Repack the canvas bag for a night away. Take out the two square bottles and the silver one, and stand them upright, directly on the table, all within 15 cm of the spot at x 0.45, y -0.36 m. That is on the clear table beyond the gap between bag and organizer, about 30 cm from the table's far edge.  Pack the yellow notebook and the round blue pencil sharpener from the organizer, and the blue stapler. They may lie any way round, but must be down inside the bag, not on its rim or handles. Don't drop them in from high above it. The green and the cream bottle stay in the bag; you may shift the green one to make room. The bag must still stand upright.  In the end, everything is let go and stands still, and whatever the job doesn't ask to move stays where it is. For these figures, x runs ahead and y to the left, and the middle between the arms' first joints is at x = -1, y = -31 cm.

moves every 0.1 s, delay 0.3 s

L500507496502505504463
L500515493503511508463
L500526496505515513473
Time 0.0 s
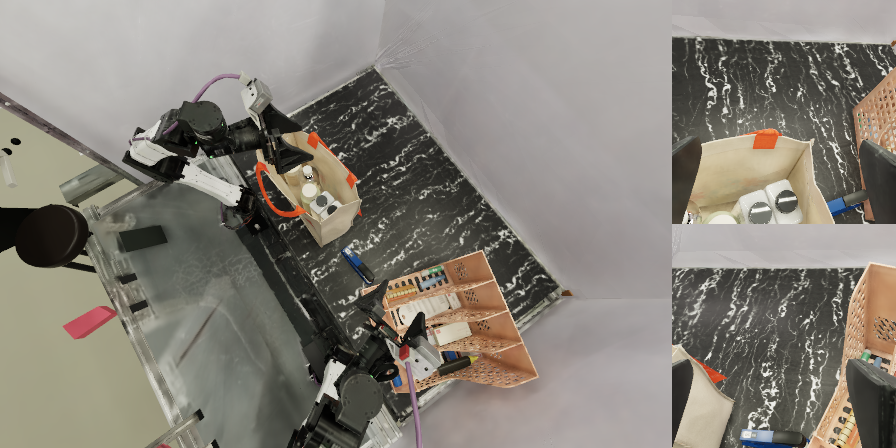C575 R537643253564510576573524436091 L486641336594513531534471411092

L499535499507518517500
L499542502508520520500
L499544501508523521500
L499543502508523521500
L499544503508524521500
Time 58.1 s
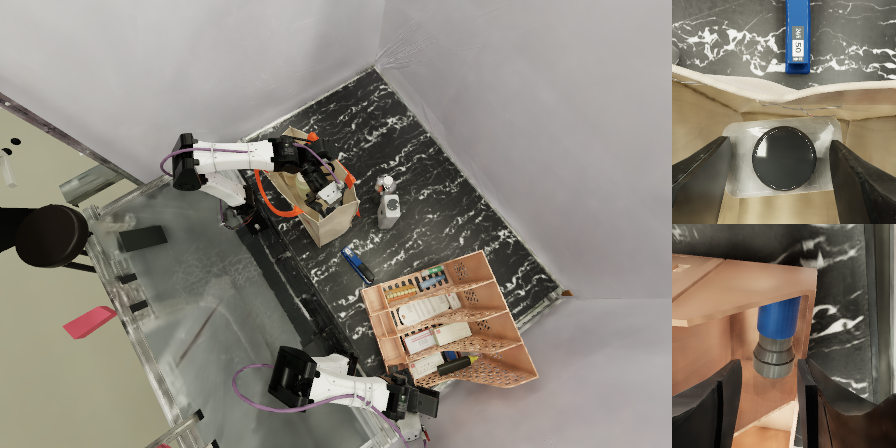C575 R550744192524593473408513464033 L501714315552553433423497437056

R503499498 L499503500501500501460
R502499499 L499503500501500501460
L499503500501500502460
L498503500501500502466
L498503501501500502466
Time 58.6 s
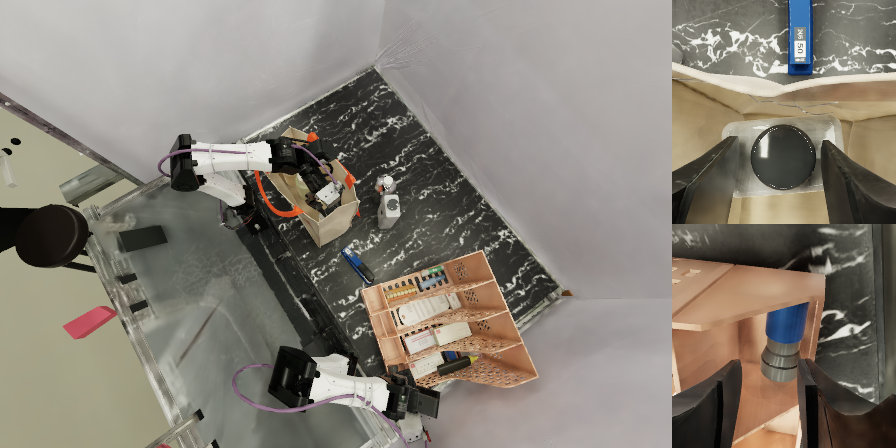C575 R551744192526593473408515464033 L501714315553552433422499437035

L498503501501500502466
L498503501
L499503501
L499503501
L499502501
L500502501
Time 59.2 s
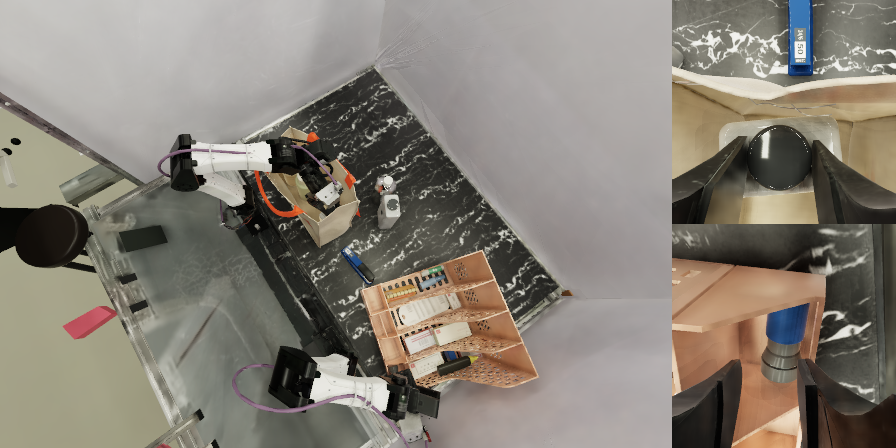C575 R551744192526593472408515464033 L501714315553552433422499437035

L500502501
L500502501
L500502501
L500501501
hold
L494496501499500503490
L488491502499502504490
L483477505499502505490
L480464507498503504490
L482448511497503502490
L485435512497503497490
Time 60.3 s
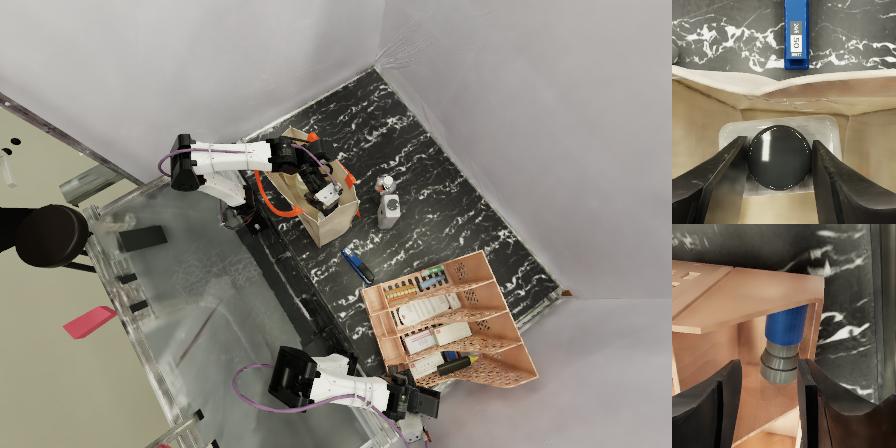C575 R551744191526593472408515464033 L497714315549557434421496438035

L487429511496502496490
L487429509495501496490
L491427509493494495490
L495426509493489492490
L500426507492483488490
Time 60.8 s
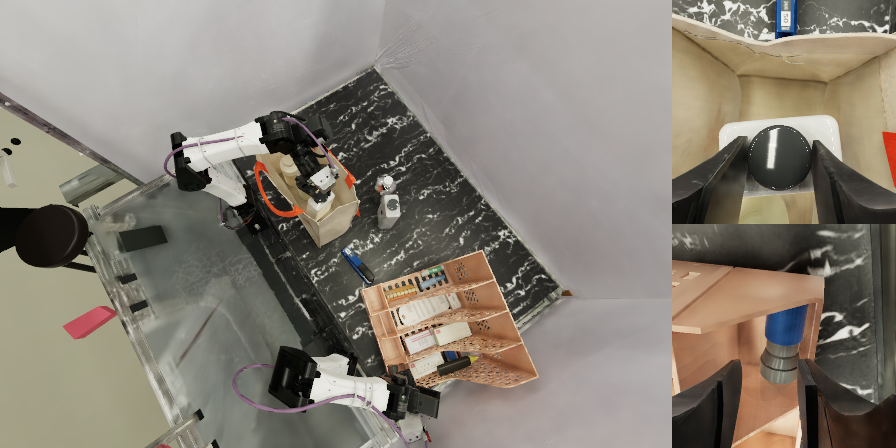C575 R551744191526593472408515464033 L493695323547562437424494436035

L504426506492479486490
L505429506491476486490
L504427507492473485490
L501424508493471484490
L498423508493471484490
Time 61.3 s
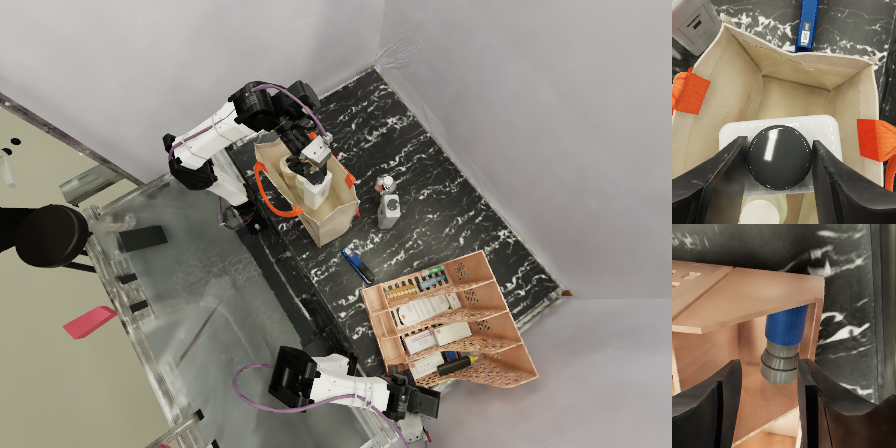C575 R551744191526592472408515464033 L492673327561558446437494423035

L497422506494472483490
L497424505494474483490
L501433500495482484490
L506442499496488484490
L507461499497494488490
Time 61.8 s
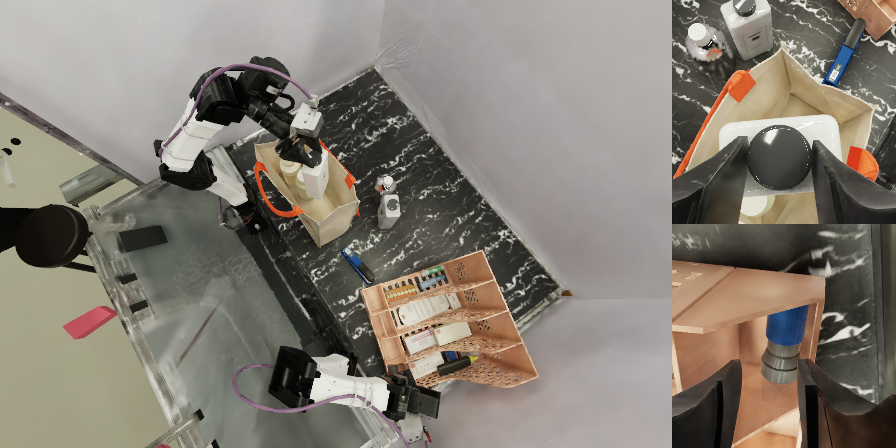C575 R551744191526592472408515464033 L491651331582549470467498406035

L504474498497497490490
L501480497497499491490
L500479495498500490490
L500478495499501490490
L500477494499502489490
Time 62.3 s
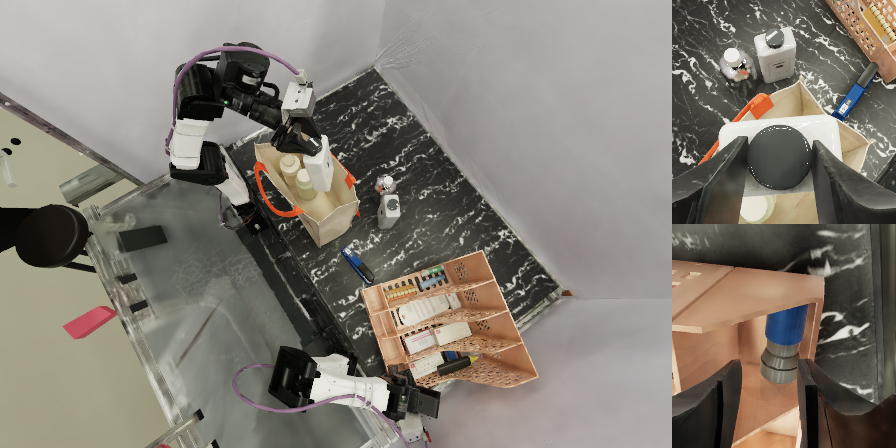C575 R551744191526593472408515464033 L493642332587545479478498403035

L500477495499502489490
L500478495500502489490
L501480496501502490490
L503485498501502492490
L505492499501502496490
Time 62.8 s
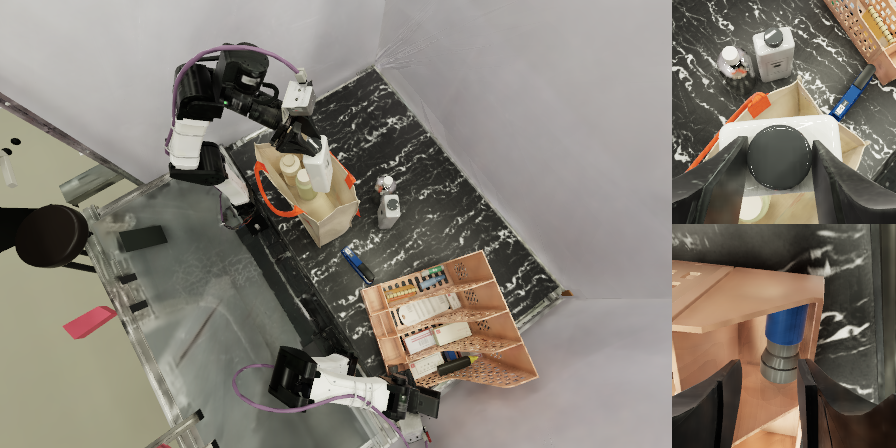C575 R551744191526593472408515464033 L492640332588542479479497402035

L506498501
L505501502
L505503502
L504503502
L501503501
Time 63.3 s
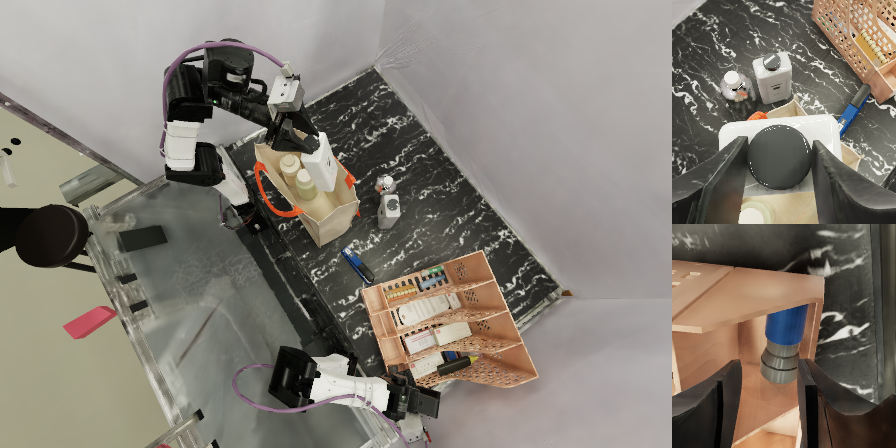C575 R551744191526593472408515464033 L492636330591535477476499403035

L499501502
L498501501
L498501501
L499503500
L499503500
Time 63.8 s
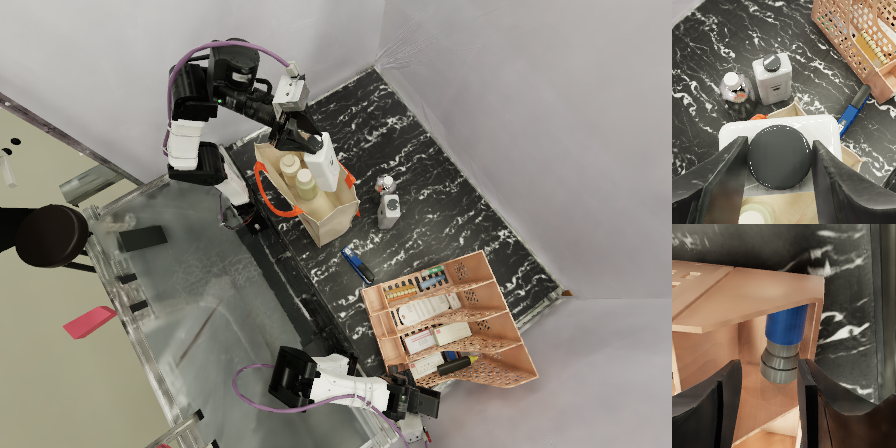C575 R551744191526593472408515464033 L493636331591536477476499403035

L499503501
L499503501
L499503501
L499502500
L499502501
L499502501
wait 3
L499498500
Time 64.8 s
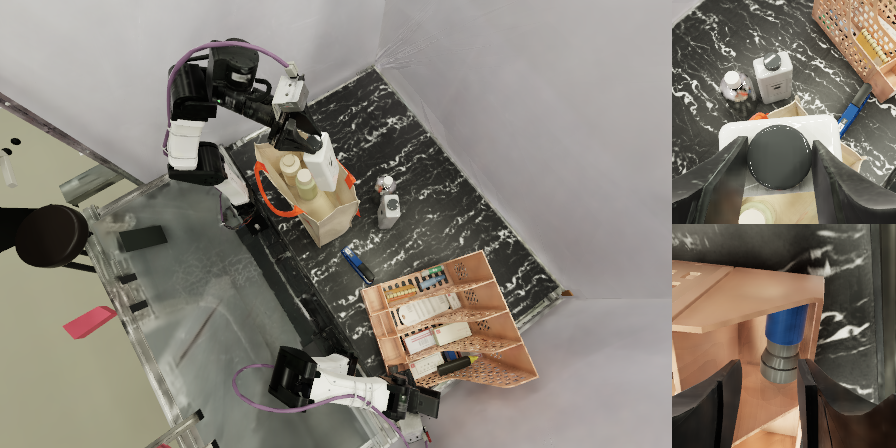C575 R551744191526593472408515464033 L493637331590537477476499403035

L499498500
hold
L499498499
L509494500499496496490
L519490500499492493490
L532490494499491492490
L541487489498490490490
L548488487497490490490
